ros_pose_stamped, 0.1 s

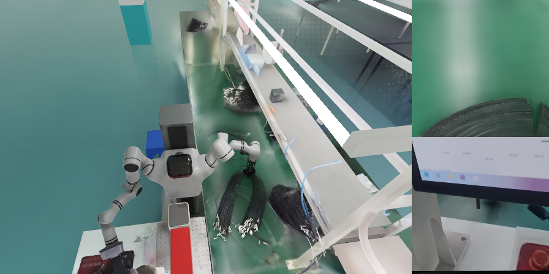R 425 -323 136, 77 22 -60, 27 -96 -1, 66. L -145 472 46, 0 1 -100, 7 100 1, 0. Camera 644 50 1341, -68 9 -72, 13 99 0
right_pose: {position: {x: 0.4252, y: -0.3229, z: 0.1358}, orientation: {x: -0.886, y: -0.118, z: -0.444, w: 0.063}}
right_gripper: {position: 0.0656}
left_pose: {position: {x: -0.1452, y: 0.4719, z: 0.0459}, orientation: {x: -0.035, y: -0.999, z: -0.007, w: 0.001}}
left_gripper: {position: 0.0000}

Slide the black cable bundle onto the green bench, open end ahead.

left_pose: {position: {x: -0.1764, y: 0.4630, z: 0.0477}, orientation: {x: -0.010, y: -1.000, z: -0.003, w: 0.018}}
